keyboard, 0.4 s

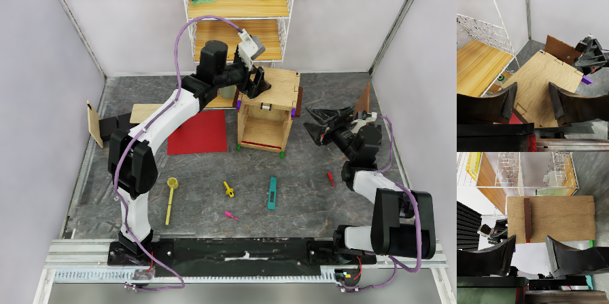R 233 748 551, -46 4 89, 5 100 -2, 69. L 82 666 640, 86 24 46, 47 1 -88, 69. Camera 955, -2 87 50, 100 3 0

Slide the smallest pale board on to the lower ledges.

R> d9 r37 w43 i4 e7 l13 L> r8 s1
